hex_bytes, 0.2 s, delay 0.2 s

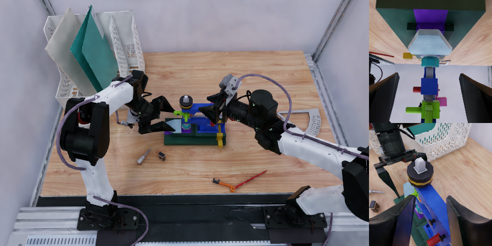R 63 691 506, -83 9 55, 54 -7 84, 40. L -60 828 530, 53 85 -2, 0 2 100, 76. Camera 920, -1 85 53, 100 1 0

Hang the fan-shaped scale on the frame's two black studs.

75B88B7237BB7027C085280080080080080080017C
